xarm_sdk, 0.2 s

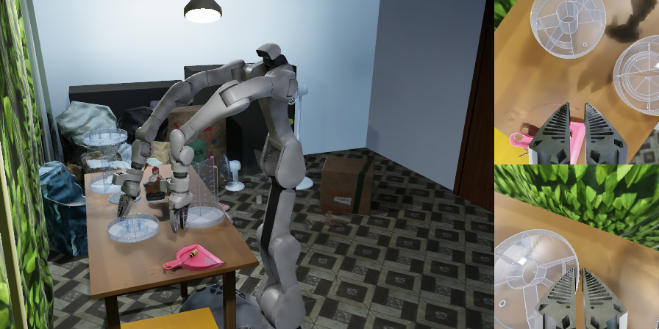R 545 -140 24, 39 14 -91, 34 -94 0, 17. L 355 169 76, 6 -7 -100, -85 -52 -1, 36. Base. Camera 770 1783 957, -39 -86 -34, -91 41 0
right.set_servo_cartesian([544.9, -139.5, 23.6, 179.9, -24.4, 19.6])
right.set_gripper_position(117)
left.set_servo_cartesian([354.8, 168.8, 76.1, -179.3, -5.0, -58.8])
left.set_gripper_position(252)
base.move(0.0, 0.0, 0.0)

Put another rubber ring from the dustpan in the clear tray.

right.set_gripper_position(124)
left.set_servo_cartesian([343.0, 196.7, 75.9, -179.3, -3.8, -62.0])
left.set_gripper_position(300)
base.move(-0.2, 0.2, 0.0)
